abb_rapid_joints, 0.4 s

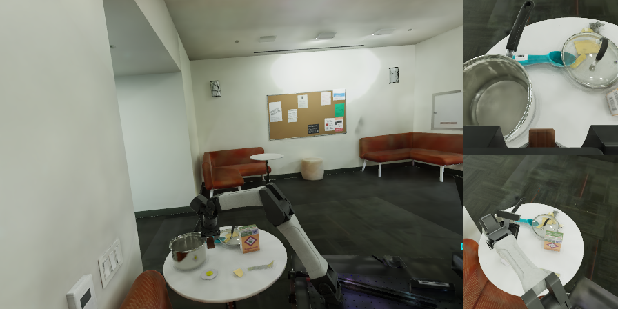R joints -18 123 110 -44 30 43, 476 -219 130, 30 -63 -71, -93 -36 -8, 29. Camera 138 696 646, 21 -97 -14, -98 -20 -9
MoveAbsJ [-18.1,122.9,110.3,-43.6,30.4,43.2], vmax, fine, tool0;
g_MoveTo 28.7;

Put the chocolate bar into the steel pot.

MoveAbsJ [-18.0,129.2,123.4,-40.1,26.0,26.7], vmax, fine, tool0;
g_MoveTo 16.4;
